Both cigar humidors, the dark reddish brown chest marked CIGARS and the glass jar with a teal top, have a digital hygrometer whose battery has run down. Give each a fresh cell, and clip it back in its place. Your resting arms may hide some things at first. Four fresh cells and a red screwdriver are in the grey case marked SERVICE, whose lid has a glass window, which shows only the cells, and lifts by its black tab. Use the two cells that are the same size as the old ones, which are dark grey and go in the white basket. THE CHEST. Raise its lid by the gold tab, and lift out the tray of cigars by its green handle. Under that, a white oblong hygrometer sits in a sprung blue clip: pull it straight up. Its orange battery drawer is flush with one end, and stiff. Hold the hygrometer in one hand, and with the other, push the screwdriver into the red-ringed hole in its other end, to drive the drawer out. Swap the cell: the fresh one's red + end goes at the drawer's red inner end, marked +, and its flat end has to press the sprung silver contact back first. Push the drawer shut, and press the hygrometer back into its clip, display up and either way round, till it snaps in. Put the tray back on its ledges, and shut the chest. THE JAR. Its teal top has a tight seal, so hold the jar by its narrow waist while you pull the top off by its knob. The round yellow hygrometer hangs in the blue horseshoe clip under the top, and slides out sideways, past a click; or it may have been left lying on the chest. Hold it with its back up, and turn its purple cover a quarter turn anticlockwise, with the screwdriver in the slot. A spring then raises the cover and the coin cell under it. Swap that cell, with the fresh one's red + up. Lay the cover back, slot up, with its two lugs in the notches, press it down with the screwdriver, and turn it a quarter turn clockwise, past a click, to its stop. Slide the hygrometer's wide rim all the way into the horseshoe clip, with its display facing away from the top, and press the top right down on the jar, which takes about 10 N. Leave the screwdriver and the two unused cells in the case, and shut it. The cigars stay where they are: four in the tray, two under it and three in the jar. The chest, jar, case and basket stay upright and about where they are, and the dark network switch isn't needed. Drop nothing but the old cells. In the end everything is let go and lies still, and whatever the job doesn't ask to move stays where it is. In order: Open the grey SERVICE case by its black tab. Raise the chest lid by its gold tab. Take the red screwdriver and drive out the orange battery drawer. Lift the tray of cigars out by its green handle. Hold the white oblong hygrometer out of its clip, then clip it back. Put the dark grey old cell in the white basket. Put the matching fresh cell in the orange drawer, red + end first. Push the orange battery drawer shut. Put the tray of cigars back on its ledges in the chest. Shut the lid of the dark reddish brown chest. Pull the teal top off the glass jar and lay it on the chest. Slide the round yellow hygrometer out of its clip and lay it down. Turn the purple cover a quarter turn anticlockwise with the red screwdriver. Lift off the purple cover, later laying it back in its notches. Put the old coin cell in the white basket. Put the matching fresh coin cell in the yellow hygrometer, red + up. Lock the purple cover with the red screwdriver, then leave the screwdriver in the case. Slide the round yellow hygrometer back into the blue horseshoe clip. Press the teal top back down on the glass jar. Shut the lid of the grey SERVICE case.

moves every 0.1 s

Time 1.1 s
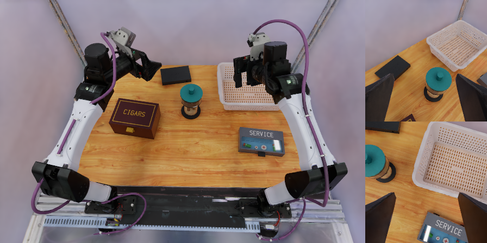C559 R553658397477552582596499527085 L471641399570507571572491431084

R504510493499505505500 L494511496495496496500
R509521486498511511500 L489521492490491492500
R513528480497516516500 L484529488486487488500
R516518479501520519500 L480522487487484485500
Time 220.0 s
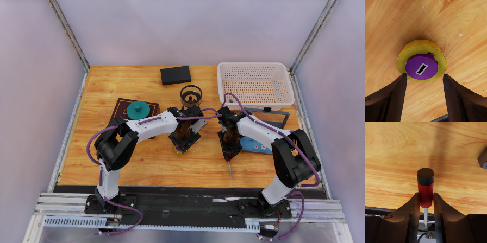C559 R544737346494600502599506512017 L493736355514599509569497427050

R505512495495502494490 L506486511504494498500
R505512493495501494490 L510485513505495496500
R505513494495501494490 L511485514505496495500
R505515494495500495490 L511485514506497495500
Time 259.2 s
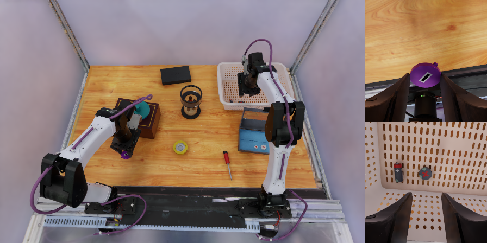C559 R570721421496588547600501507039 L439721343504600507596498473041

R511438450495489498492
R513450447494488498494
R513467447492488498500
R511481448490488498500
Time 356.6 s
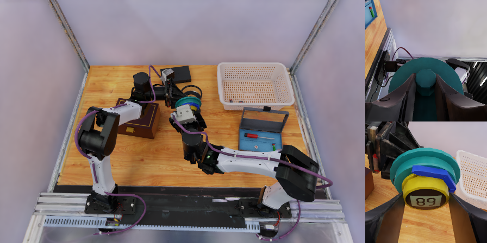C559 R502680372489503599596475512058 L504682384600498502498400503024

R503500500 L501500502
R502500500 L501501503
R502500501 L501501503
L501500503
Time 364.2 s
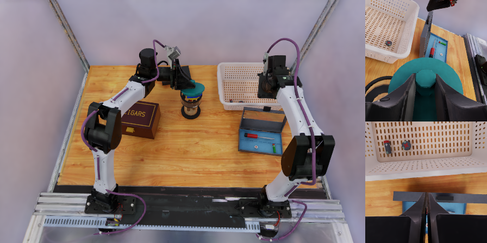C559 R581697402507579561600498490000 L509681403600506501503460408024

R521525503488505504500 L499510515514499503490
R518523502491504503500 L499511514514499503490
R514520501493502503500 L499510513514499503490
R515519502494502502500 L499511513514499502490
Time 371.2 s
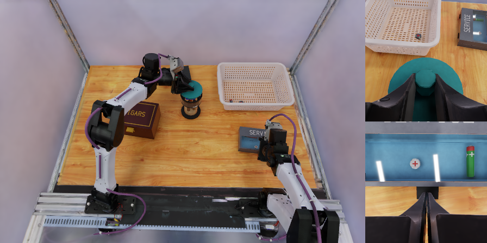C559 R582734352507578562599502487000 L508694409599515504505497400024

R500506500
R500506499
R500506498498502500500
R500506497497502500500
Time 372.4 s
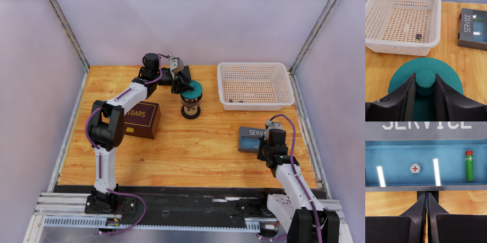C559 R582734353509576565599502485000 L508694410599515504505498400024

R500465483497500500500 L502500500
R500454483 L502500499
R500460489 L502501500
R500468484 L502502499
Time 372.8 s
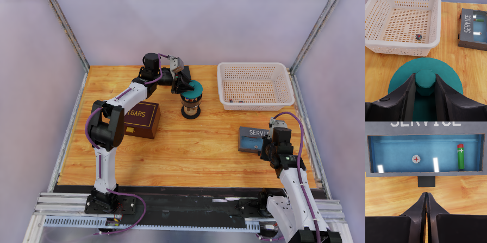C559 R582725349508576565599502485000 L508694410599515504505498400024

R500476481 L501504499
R500475481 L501505499
R501471486 L500506499
R501475490 L500507499
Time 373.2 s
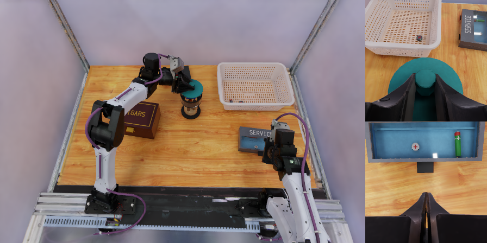C559 R582720344508578562599502485000 L508693410599514504504499400024

R501481493 L500510498
R501486497 L500513498
R501486500 L500517498
R501485502 L500520497497499501490
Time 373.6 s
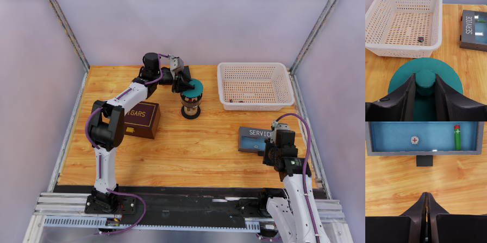C559 R581720342508579560599501485000 L509692410599514505505501400024

R501485503503500500500 L499524497496499501490
R501484504504500500500 L499528496495499502490
R501486504504500500500 L499527496494499502490
R500492502 L499525497494499502490
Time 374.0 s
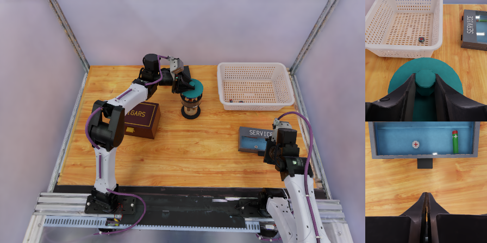C559 R582716342508578563599502485000 L509693410599513505504503400024

R500498500 L499524497494499502490
L499524497494499502490
L499525496493499502490
L499525496493499502490
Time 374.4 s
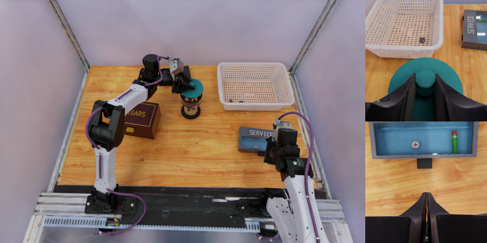C559 R582716342509577563599502484000 L509693410599512505505504400024

L499523497493499502490
L500515499495499502490
L499508499497500501490
L499503499
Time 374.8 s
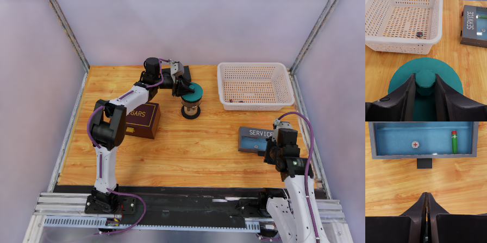C559 R582716342509577563599502484000 L509698410599514505505499400024

L499502498
L499502498
L499502498
L499502498
L499502498
L499502499
L499502499
L500502498
L500502498
L500502498
L500502499
L500502499
L500502499
hold
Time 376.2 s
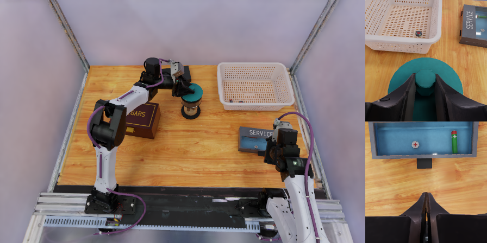C559 R582716342509577563599502484000 L508699409599515505505498400024

hold
hold
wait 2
L501505500
L501511500
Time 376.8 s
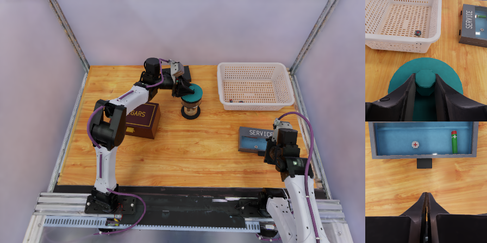C559 R582716342509577563599502484000 L508699409599515505505497400024

L501517501
L500523501
L500529500
L499533500
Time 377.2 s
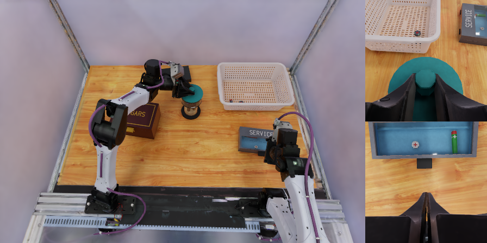C559 R582716342509577563599502484000 L509701409599513503503499400024

L499528501
L500527502498497502490
L500527502498497503490
L500527502498496503490
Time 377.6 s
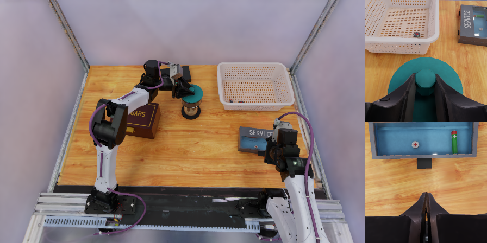C559 R582716342509577563599502484000 L509701409599511502502500400024

L500520502498496503490
L499512502498496504490
L500505502497496504490
L500498502497496504490
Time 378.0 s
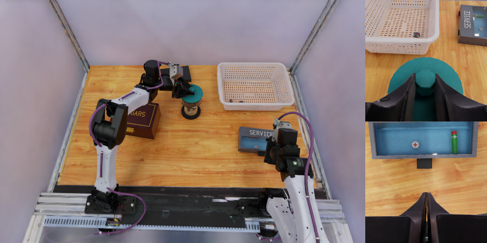C559 R582716342509577563599502484000 L509701409599511502502500400024

L500497503498496503490
L500499502498496503490
L500499502499496502490
L500498502499497502490
L500499502499497502490
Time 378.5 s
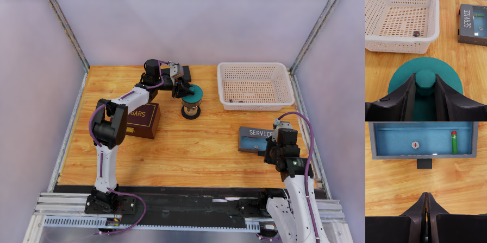C559 R582716342509577563599502484000 L509701409599512502502499400024

L500499502499497502490
L500499501500497502490
L500498501500497502490
L500498501
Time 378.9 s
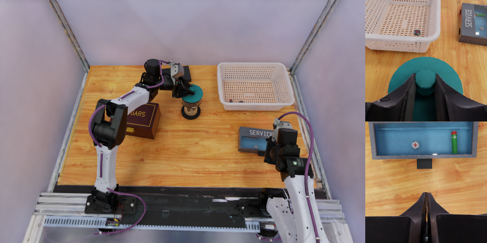C559 R582716342509577563599502484000 L509701409599514504504498400024

hold
L499499501
L499499501
hold
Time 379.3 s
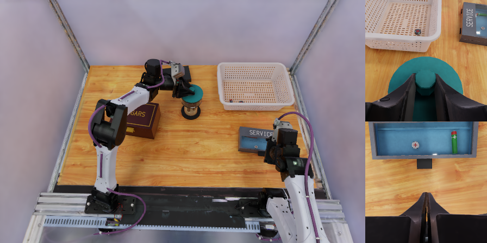C559 R582716342509577563599502484000 L509701409599515504505498400024

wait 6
L499499500500500500525
L500499500500500500525
L500499500500500500523
L501495501503501498500
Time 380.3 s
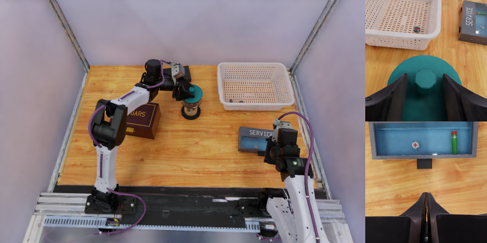C559 R582716342509577563599502484000 L509702409599516505505495400048

L501495501503500498500
L501495501503501498500
L501495501503501499500
L492489501503501499500
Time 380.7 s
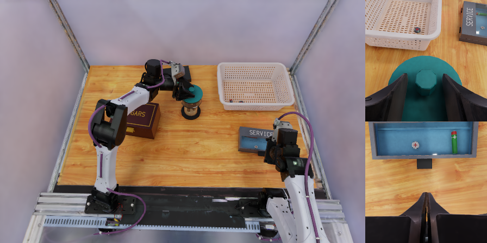C559 R582716342509577563599502484000 L509702409599516505505496400048

L485483499
L477476497
L470470496
L465468490502502499500
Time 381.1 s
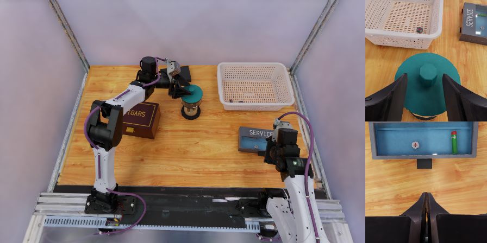C559 R582716342509577563599502484000 L503697410599516507507497400048

L465473485501502499500
L472481483500503499500
L476489482499504499500
L480494484499504500500
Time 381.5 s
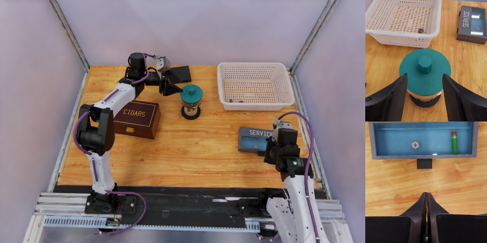C559 R582716342509577563599502484000 L496690407599515508508499400048

L481497484499504500500
L482496485499503500500
L485495486500503499500
L487494488500503499500
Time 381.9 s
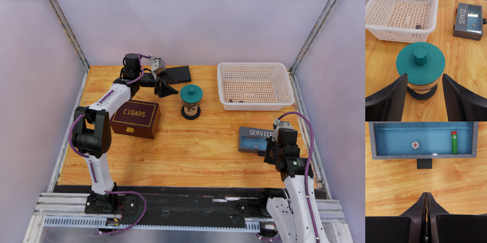C559 R582716342509577563599502484000 L491689405599516507507498400048

L488495489500503499500
L488496489500503499500
L488496489500503499500
L490496490500503499500
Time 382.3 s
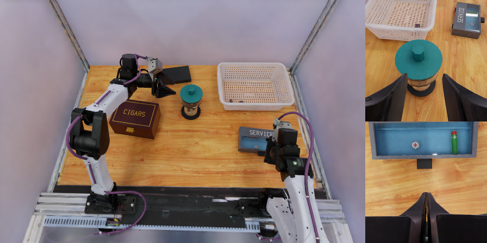C559 R582716342509577563599502484000 L488688403599516507507498400048

L493496491500503499500
L495498492499503499500
L496498493499503499500
L496498494499503499500
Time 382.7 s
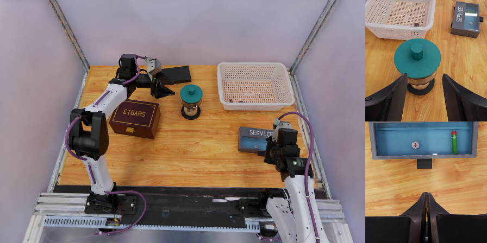C559 R582716342509577563599502484000 L488688403598516507507498400048

L496497494500503498500
L497497495
L498497497
L500498498
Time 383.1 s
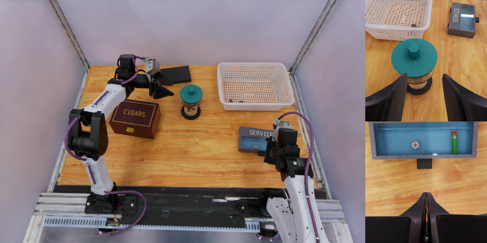C559 R582716342509577563599502484000 L487687401599515504505497400048

hold
hold
hold
hold
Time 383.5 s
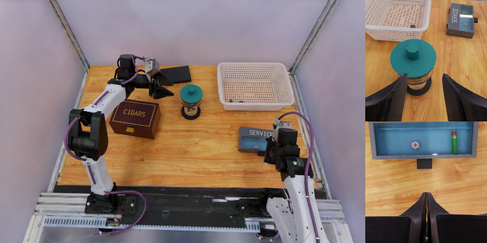C559 R582716342509577563599502484000 L487687401599514504504497400048

hold
hold
hold
hold
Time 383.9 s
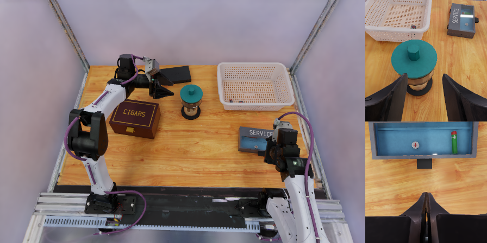C559 R582716342509577563599502484000 L487687401599514504504498400048

hold
R500500500500500500540
R500500500500500500540
R500500500500500500540
R500500500500500500522
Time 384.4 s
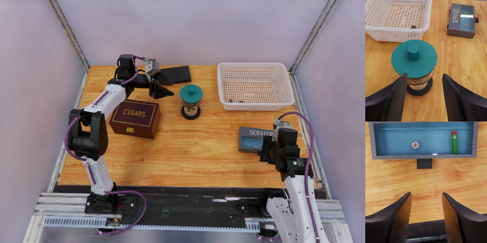C559 R582716342509577563599502484045 L487687401599514504504498400048

R500500500500500500519
R500500500500500500510
hold
hold
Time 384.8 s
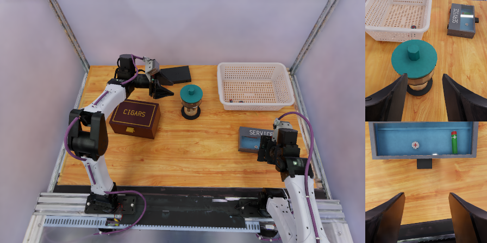C559 R582716342509577563599502484060 L487687401599514504504498400048

hold
hold
hold
hold
